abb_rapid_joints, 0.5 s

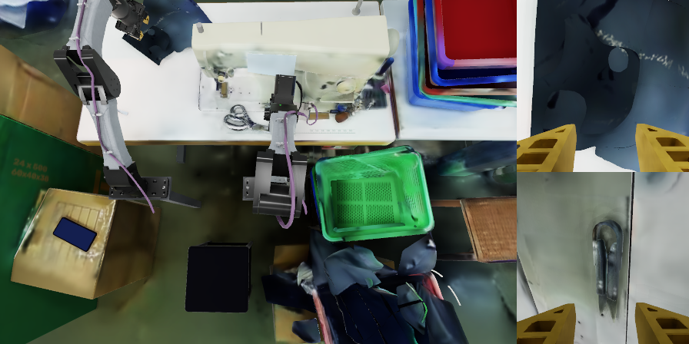R joints -5 69 30 -20 -2 88, 277 -249 55, 52 -1 -86, -85 5 -52, 34. L joints 1 143 139 -66 0 -64, 561 236 100, 35 0 -94, 85 -43 31, 36. Camera -122 -199 873, 20 2 -98, 1 -100 -2
T_ROB_R: MoveAbsJ [-5.2,69.1,30.0,-19.8,-2.4,88.4], vmax, fine, tool0;
T_ROB_R: g_MoveTo 34.2;
T_ROB_L: MoveAbsJ [0.7,142.7,138.5,-65.7,0.0,-63.9], vmax, fine, tool0;
T_ROB_L: g_MoveTo 36.2;

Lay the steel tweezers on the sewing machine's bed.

T_ROB_R: MoveAbsJ [-16.6,65.0,38.5,-38.8,-7.2,78.1], vmax, fine, tool0;
T_ROB_L: MoveAbsJ [5.1,128.9,120.5,-66.6,0.9,-61.0], vmax, fine, tool0;
T_ROB_L: g_MoveTo 37.1;
